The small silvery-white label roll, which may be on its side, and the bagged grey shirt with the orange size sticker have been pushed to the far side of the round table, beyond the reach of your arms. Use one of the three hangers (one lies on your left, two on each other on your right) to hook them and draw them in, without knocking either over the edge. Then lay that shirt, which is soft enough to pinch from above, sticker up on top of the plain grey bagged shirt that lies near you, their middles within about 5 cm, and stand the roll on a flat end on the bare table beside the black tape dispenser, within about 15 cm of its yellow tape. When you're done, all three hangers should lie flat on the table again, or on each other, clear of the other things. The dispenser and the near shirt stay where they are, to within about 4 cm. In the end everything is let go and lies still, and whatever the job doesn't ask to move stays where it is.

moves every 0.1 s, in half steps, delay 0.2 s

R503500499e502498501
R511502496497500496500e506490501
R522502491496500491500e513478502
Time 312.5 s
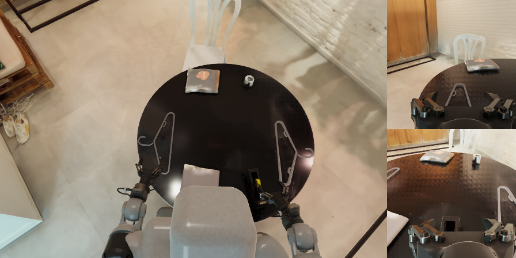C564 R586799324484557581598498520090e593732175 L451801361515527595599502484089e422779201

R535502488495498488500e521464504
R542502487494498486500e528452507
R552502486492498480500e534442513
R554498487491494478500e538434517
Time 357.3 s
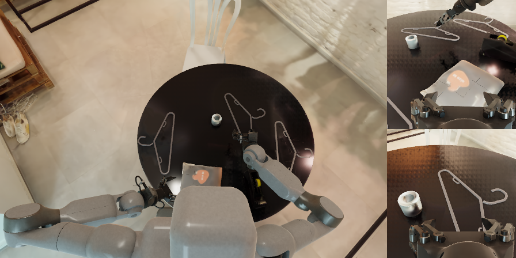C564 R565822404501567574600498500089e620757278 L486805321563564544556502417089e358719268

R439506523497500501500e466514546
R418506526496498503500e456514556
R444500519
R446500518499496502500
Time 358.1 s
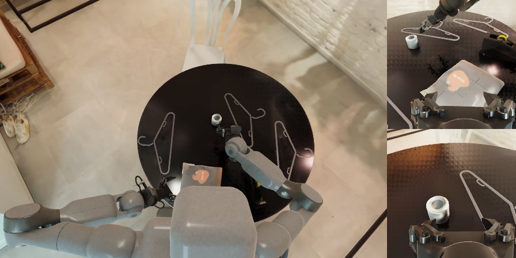C564 R545824412499569572600499502089e607763292 L486805321563564544556502418089e358719268

R472500511
R477500511
R476500508498498499500
R479502505
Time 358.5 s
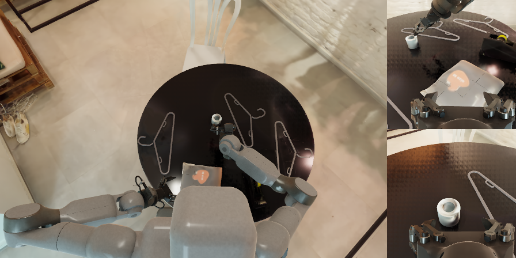C564 R539824414499570572600499502089e603762298 L486805321563564544556502418089e358719268

R483500507e494486521
R484502505e496482521
R486498506
R486498506
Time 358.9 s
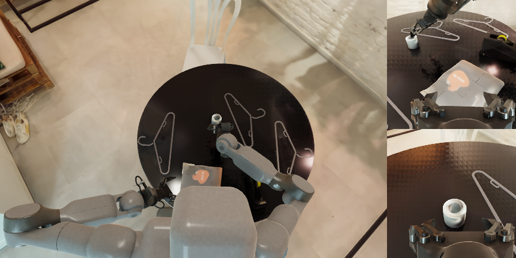C564 R535825415498570571600499503089e601762301 L486805321563564544556502418089e358719268

R487502503
R491502500
R496500500e501490507
Re501490507
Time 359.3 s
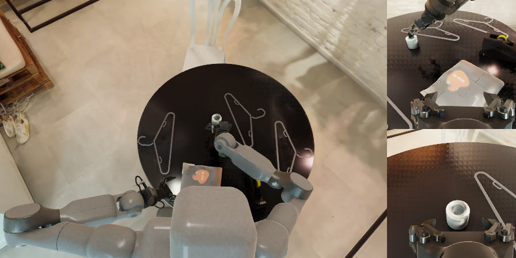C564 R533825416498570571600499503089e600761303 L486805321563564544556502418089e358719268

hold
hold
hold
hold
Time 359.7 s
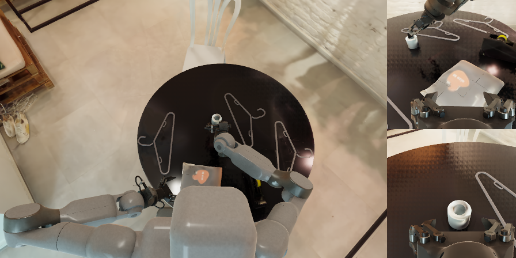C564 R533825416498570571600499503089e600760304 L486805321563564544556502418089e358719268

hold
R502520514
R501538530
R498552539
R494556544
R494540530
R494532521
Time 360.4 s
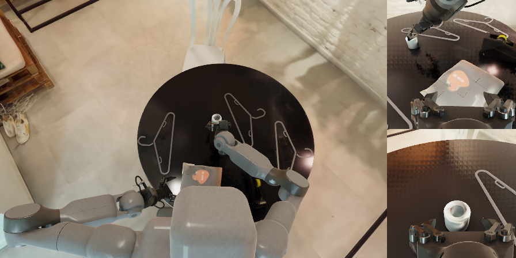C564 R534832422499570571600499503089e597761306 L486805321563564544556502418089e358719268

R491532522
R494536521
R491534518
R490520511500498500460
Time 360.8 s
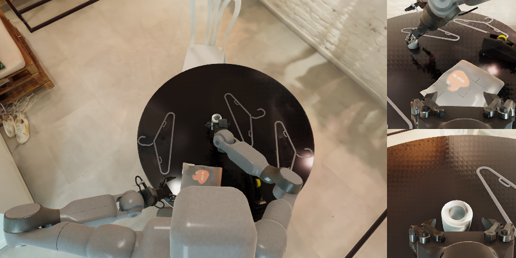C564 R534839427499570571600499503089e592763308 L486805321563564544556502418089e358719268

R492506503500498500460
R493498501499500502466
R495498502499500502485
R495498502500500500488
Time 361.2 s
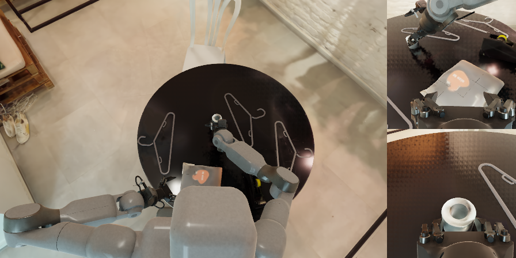C564 R534843429499571571600499503059e590763309 L486805321563564544556502418089e358719268

R495498502500500500488
R496498500500500500488
R498476495
R501454489
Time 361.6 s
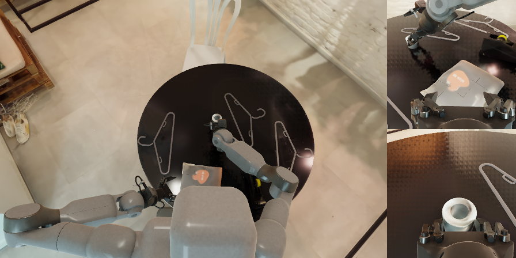C564 R533843429499571571600499503058e590763309 L486805321563564544556502418089e358719268

R506428474
R516420459
R514430458
R514444462
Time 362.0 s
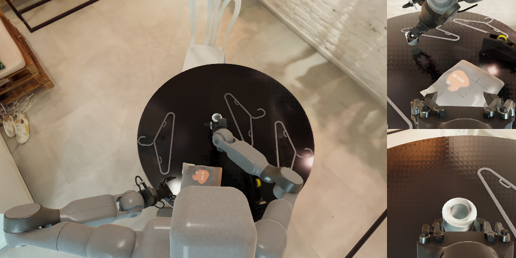C564 R533834424499571570600499503058e594761308 L486805321563564544556502418089e358719268

R509472478
R506490492
R505502498
R505502498
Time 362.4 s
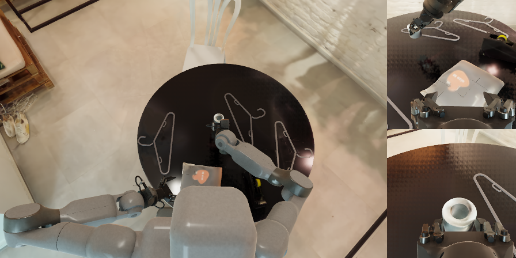C564 R534824419498571571600499503058e601759304 L486805321563564544556502418089e358719268

R503502499
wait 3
R508500470
R513500442
R513504448
R515504447500502500490
R518500437500504500490
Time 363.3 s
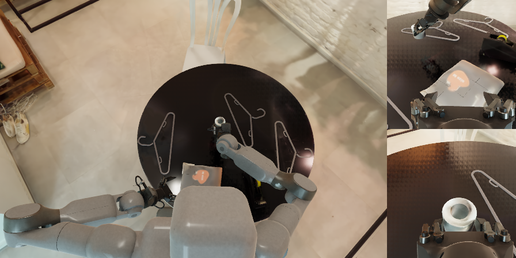C564 R536825412499571571600499503058e604759301 L486805321563564544556502418089e358719268

R516504423
R511502447500502500490
R513502446
R514502436500502500490
